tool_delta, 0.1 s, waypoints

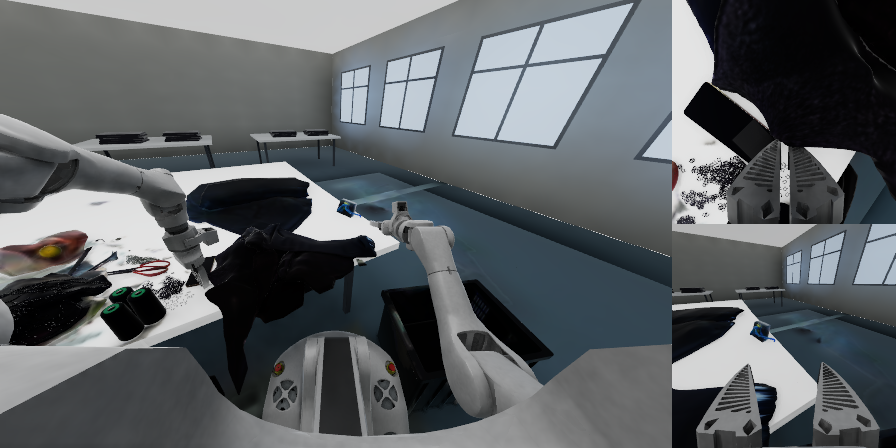R 232 440 755, -3 42 91, 100 -1 4, 118. L -477 566 497, -1 100 0, 83 1 -55, 13. Base. Camera 587, 1 51 86, 100 -2 0

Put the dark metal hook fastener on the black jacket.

R500500500 L507500502499501500502 B500500500
